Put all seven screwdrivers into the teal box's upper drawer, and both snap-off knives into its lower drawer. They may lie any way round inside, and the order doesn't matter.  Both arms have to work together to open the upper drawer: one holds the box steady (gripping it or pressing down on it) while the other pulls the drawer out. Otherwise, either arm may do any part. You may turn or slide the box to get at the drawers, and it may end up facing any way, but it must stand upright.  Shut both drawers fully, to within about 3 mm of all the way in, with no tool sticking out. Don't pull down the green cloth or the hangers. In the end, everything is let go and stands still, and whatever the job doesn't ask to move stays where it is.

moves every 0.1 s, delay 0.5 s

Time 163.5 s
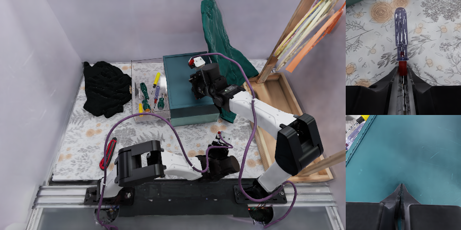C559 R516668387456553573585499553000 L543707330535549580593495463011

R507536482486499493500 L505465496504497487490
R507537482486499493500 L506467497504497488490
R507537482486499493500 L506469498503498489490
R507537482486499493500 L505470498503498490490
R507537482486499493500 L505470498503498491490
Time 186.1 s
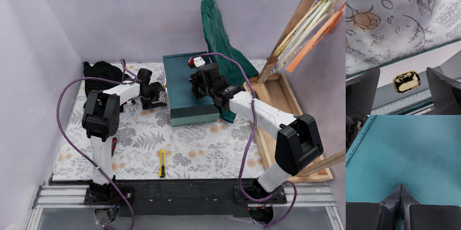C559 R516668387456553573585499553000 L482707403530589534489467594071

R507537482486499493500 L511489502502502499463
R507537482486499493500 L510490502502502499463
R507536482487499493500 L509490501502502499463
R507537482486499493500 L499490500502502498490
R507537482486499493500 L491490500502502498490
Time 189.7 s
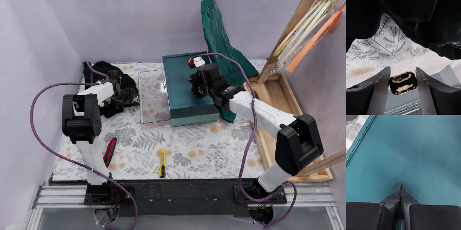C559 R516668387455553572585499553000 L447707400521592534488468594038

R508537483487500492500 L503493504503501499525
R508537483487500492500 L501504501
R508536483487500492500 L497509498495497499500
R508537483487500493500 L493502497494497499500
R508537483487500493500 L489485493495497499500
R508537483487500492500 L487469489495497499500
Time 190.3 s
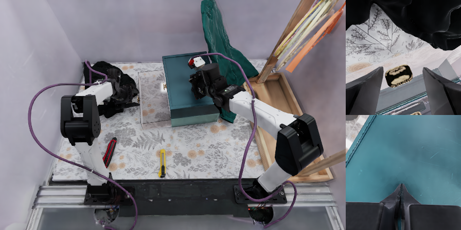C559 R516668387455553572585499553000 L448702401522590538491463592062

R508537483487500492500 L484466479496503502500
R508537483487500493500 L482468468497509506500
R508537483487500493500 L483485459497516509500
R508537483487499492500 L484502454496520512500
R508537483487499492500 L484516451494522513500
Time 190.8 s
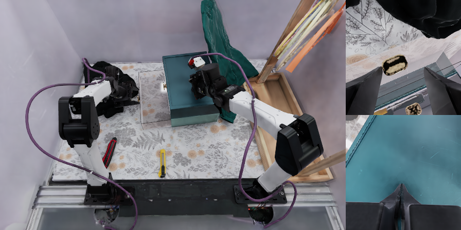C559 R516668387455553573585499553000 L448698401523589539492462592064

R508537483487500493500 L485525448493523514500
R508536483487500493500 L484525449493524514492
R508537483487499493500 L483522450495524515492
R508537483487500492500 L483519451496524515495
R508537483487499492500 L483519451496524516500
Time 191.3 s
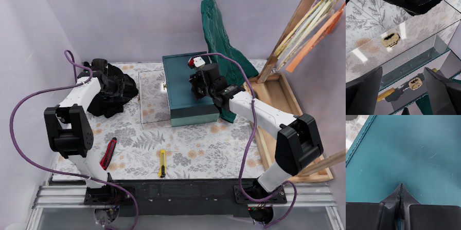C559 R516668387456553573585499553000 L442683394522587545507453588064

R508537483487500493500 L482519451496524516500
R508537483487499493500 L481520451496524517500
R508537483487499493500 L480521449496523517500
R508537483487500492500 L480521449496523517500
R508537483487500492500 L481520450496523517500
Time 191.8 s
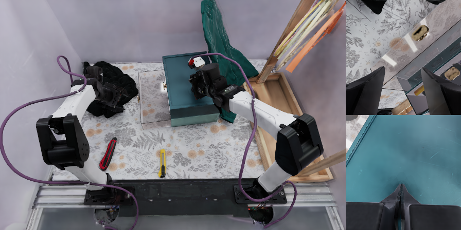C559 R516668387456553573585499553000 L438685381521588542540453579056

R508537483487499493500 L481520451496523517500
R508537483487499493500 L481520451495523517500
R508537483487499493500 L481520450495523516500
R508537483487500492500 L481520450494523516500
R508536483487499492500 L482520449494524516500
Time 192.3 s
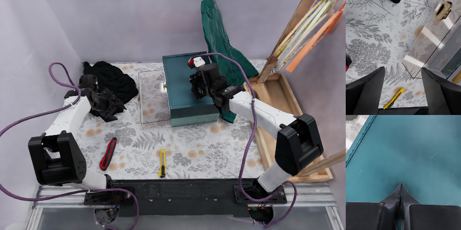C559 R516668387456553573585499553000 L433685367518588544569457559056

R508537483487499493500 L484520450494524516500
R508536483487500493500 L484520450493524516500
R508537483487500492500 L484520450493523516500
R508537483487499492500 L484520451492523516500
R508537483487499493500 L485521450492523516500
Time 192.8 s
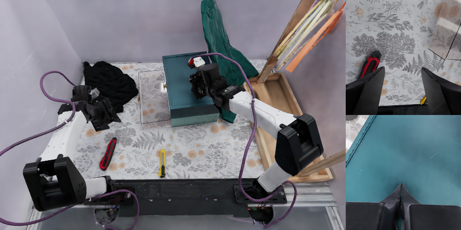C559 R516668387456553573585499553000 L428685354515587547589468532056

R508537483487500493500 L485521452491523515500
R508537483487500492500 L489521460490516511500
R508537483487499492500 L492528470489511507500
R508537483487499493500 L496534477488507504500
R508537483487500493500 L497537481488504502500
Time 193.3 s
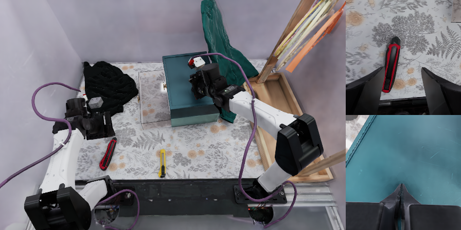C559 R516668387456553573585499553000 L423685341512586550599485503056

R508537483487500493500 L497533485490502502500
R508537483487499492500 L496527490492501501500
R508536483487499493500 L496524492493500501500
R508537483487499493500 L496524491493499501500
R508537483487499492500 L497524491493499501500
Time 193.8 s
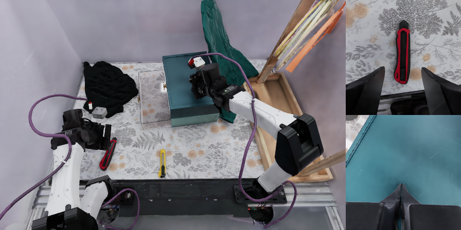C559 R516668387456553573585499553000 L420688333510587549599498483056

R508537483487499492500 L497524490492499501500
R508537483487500493500 L497521490492498500500
R508536483487500493500 L497517491492498500500
R508537483487499493500 L497516490492497500500
R508537483487499493500 L498516490492497500500
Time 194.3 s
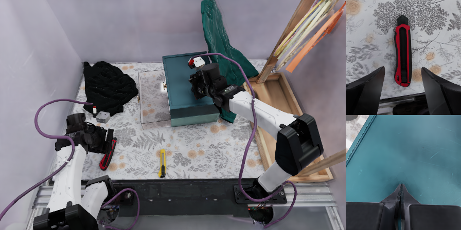C559 R516668387456553573585499553000 L420693332510588547598500479056

R508537483487500492500 L498516489492497500500
R508537483487500492500 L498516488491497499500
R508537483487500493500 L498513490492497499500
R508537483487499493500 L498508493494498500500
R508536483487499493500 L499505494496498500500
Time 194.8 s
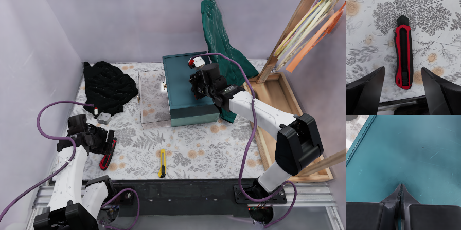C559 R516668387456553573585499553000 L419695332510587548598501478056

R508537483487499492500 L500502495
R508536483487500492500 L501501496
R508537483487500493500 L501500497
R508537483486499493500 L502500498
R508537483487499492500 L501500499
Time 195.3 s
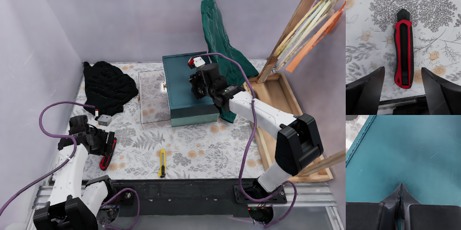C559 R516668387456553573585499553000 L419698330509590543598500479056

R508537483487499492500
R508537483487499492500
R508536483487500493500
R508537483487499493500
R508537483487499492500 L501508502
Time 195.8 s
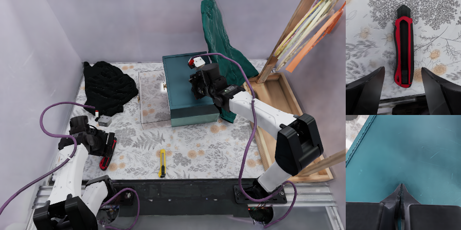C559 R516668387456553573585499553000 L419699329508591542598500480056

R508537483486499492500 L502517503
R508537483487500493500 L502523505
R508537483487500493500 L500523510
R508536483487499493500 L499518514504501501500
R508537483486499492500 L498515515506501502500
R508537483486500492500 L498510515506501502500
R508536483487499493500 L498508514506501502500
R508537483487499493500 L498503514505501502500
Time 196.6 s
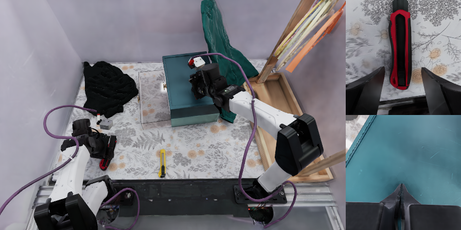C559 R516668387456553573585499553000 L419704327509592538598498482056

R508537483487499492500 L498502511505501502500
R508536483487499493500 L499501509504501501460
R508537483487500493500 L499501507503501501460
R508536483487499492500 L500502505501501500460
R508536483487499492500 L500502504501501500464
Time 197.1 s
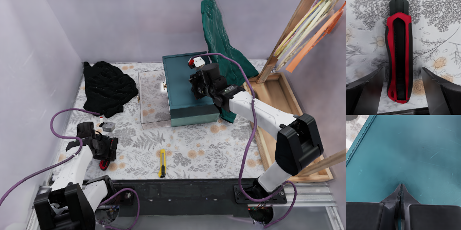C559 R516668387456552573585499553000 L420710328509592539598498482056

R508537483487499492500 L500501504502501500464
R508537483487500493500 L500501504502501500464
R508536483487499493500 L501487506502500501490
R508537483487499492500 L503474507
R508537483487499492500 L509466517505494502490
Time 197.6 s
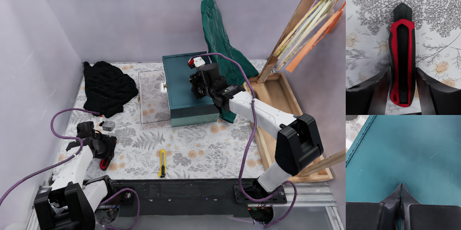C559 R516668387456552573585499553000 L419711330509591541598499482037

R508536483487500493500 L513460528508488503490
R508537483487499493500 L513465531510486503490
R508537483486499492500 L508473526508485502490
R508537483487499492500 L502479522507485502490
R508536483487500493500 L500481521507487502490
R508537483487499493500 L501480522508490502490
R508537483487499492500 L501479523509492502490
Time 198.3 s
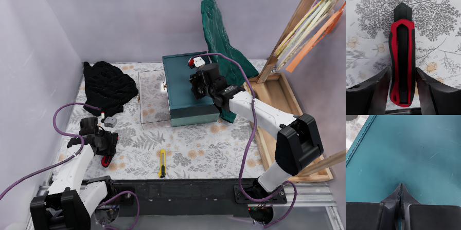C559 R516668387456552573585499553000 L423705333507590543599501483037

R508537483487499492500 L501479524509493502490
R508537483487500492500 L501479525510494502490
R508537483487500493500 L501480523509495502490
R508536483487499493500 L500481522509496502490
R508537483487499493500 L499481521509498502490
